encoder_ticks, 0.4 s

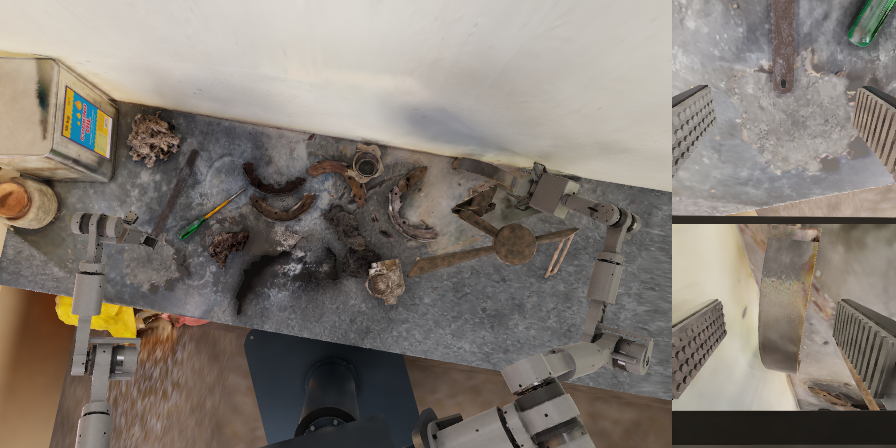R joints -109 66 132 -79 71 74 89, 438 -674 104, 45 19 -87, -77 58 -28, 65. L joints 33 90 -81 -43 -25 93 19, 571 382 112, 1 0 -100, -65 -76 -1, 78. Camera 318 -123 1488, 10 -2 -99, -26 -97 -1
810,2798,3549,1153,2856,2889,3063,65,2424,3071,1125,1559,1761,3101,2264,78

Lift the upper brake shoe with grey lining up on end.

838,2811,3524,1202,2848,2859,3032,64,2424,3071,1125,1559,1761,3101,2264,80
